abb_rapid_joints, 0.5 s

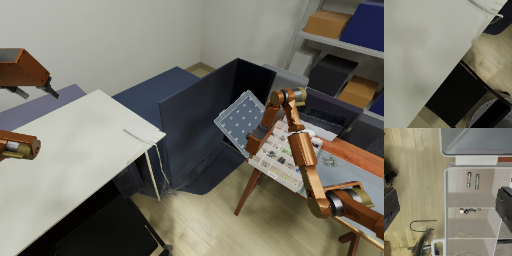R joints 150 -89 -83 -75 6 121 -38, 641 -266 95, 1 0 -100, 77 -64 0, 60. L joints 12 69 -86 -110 -48 148 -47, 606 457 408, 34 -2 -94, -1 -100 2, 84. Base. Camera 163 -3 728, 70 1 -72, 1 -100 0
T_ROB_R: MoveAbsJ [149.6,-88.7,-82.8,-75.1,6.1,121.0,-37.9], vmax, fine, tool0;
T_ROB_R: g_MoveTo 59.7;
T_ROB_L: MoveAbsJ [12.2,68.7,-85.6,-110.2,-47.5,147.6,-47.3], vmax, fine, tool0;
T_ROB_L: g_MoveTo 83.9;
Set_base [0.0,0.0,0.0];

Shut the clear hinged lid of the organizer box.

T_ROB_R: MoveAbsJ [146.0,-91.6,-89.1,-84.0,-1.0,113.8,-30.4], vmax, fine, tool0;
T_ROB_R: g_MoveTo 59.9;
